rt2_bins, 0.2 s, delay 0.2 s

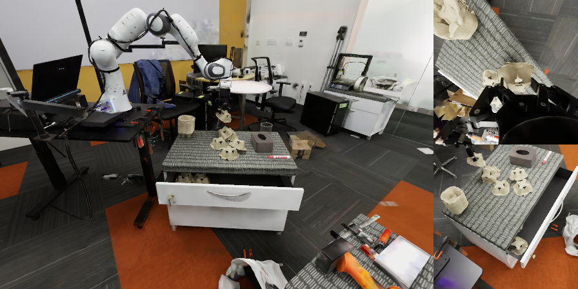R 647 200 167, -1 -20 -98, 60 78 -16, 73. Camera 817 -1062 598, -15 87 -47, 99 17 0

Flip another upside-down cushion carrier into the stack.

0 115 124 135 148 138 115 46
